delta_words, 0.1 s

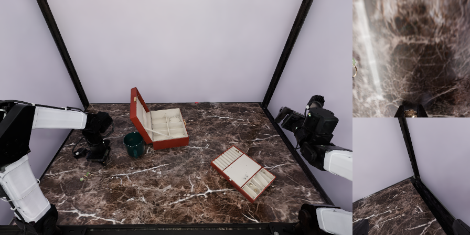R 464 429 523, 31 18 93, 90 25 -35, 96. L -319 637 450, 0 100 -1, -1 1 100, 15. Camera 652, 0 65 76, 100 0 0

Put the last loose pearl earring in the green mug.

R right 0 tipaway 0 L right 5 up 46 away 17 tipnear 1 tipright 4 close 5
